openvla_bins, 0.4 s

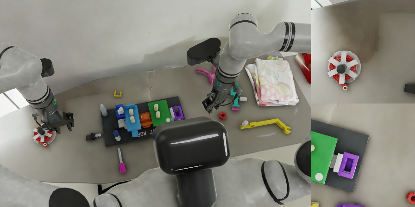R 180 12 832, 0 48 88, 86 -45 25, 20. L -279 75 804, 0 48 88, 97 -22 12, 29. Camera 870, 0 -48 -88

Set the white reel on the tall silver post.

128 128 128 128 128 128 76 92 127 131 129 125 124 121
